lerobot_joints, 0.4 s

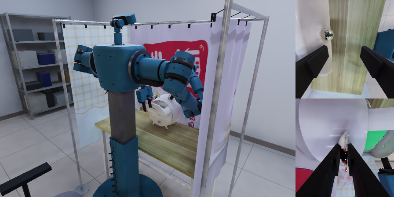R joints 146 -94 49 87 58 -101 -26, 464 -79 270, 0 53 -85, -100 0 0, 12. L joints 21 98 -2 -113 -63 95 -30, 271 16 219, 8 -18 -98, -100 -7 -6, 60. Camera -692 -782 750, 72 60 -34, 64 -77 0
{"right_j1.pos": 146.1, "right_j2.pos": -93.9, "right_j3.pos": 49.5, "right_j4.pos": 87.0, "right_j5.pos": 58.2, "right_j6.pos": -100.8, "right_j7.pos": -26.4, "right_grip.pos": 17, "left_j1.pos": 21.4, "left_j2.pos": 97.5, "left_j3.pos": -2.3, "left_j4.pos": -112.9, "left_j5.pos": -63.4, "left_j6.pos": 95.3, "left_j7.pos": -30.5, "left_grip.pos": 83}

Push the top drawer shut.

{"right_j1.pos": 146.1, "right_j2.pos": -93.9, "right_j3.pos": 49.5, "right_j4.pos": 87.0, "right_j5.pos": 58.2, "right_j6.pos": -100.8, "right_j7.pos": -26.4, "right_grip.pos": 11, "left_j1.pos": 20.4, "left_j2.pos": 97.9, "left_j3.pos": -0.9, "left_j4.pos": -110.7, "left_j5.pos": -61.5, "left_j6.pos": 95.8, "left_j7.pos": -29.3, "left_grip.pos": 84}
